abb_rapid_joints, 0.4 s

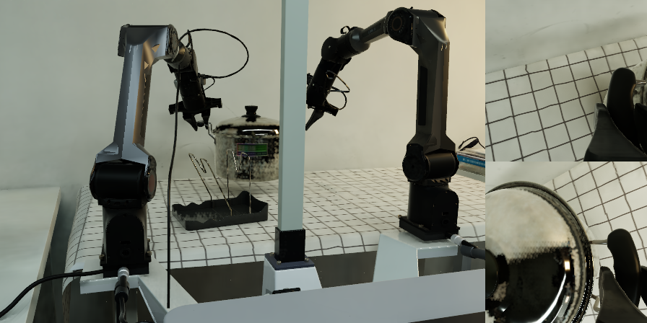R joints 12 95 -77 10 47 28, 410 -194 198, 45 21 -87, -30 -88 -37, 24. L joints -21 114 -100 -7 41 -2, 499 78 191, 54 -30 -79, -32 -94 14, 25. Camera -736 299 326, 95 -26 -19, -27 -96 1
T_ROB_R: MoveAbsJ [12.1,95.4,-76.7,10.2,47.2,27.8], vmax, fine, tool0;
T_ROB_R: g_MoveTo 24.5;
T_ROB_L: MoveAbsJ [-21.0,114.3,-99.7,-7.3,40.9,-1.7], vmax, fine, tool0;
T_ROB_L: g_MoveTo 24.9;

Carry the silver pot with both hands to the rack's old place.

T_ROB_R: MoveAbsJ [1.3,92.3,-71.7,16.6,47.9,13.3], vmax, fine, tool0;
T_ROB_R: g_MoveTo 0.0;
T_ROB_L: MoveAbsJ [-29.0,117.9,-105.0,0.7,41.9,-14.4], vmax, fine, tool0;
T_ROB_L: g_MoveTo 0.0;
